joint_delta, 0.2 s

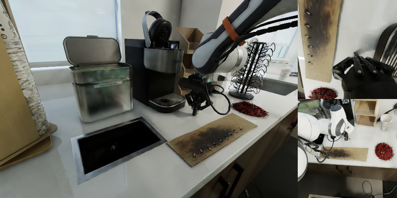R joints 25 23 -27 -121 17 142 66, 580 -17 13, 1 0 -100, 98 18 0, 3. Camera 262 484 331, 74 -53 -42, -56 -83 4

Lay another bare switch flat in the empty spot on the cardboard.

R502493498494496500501497
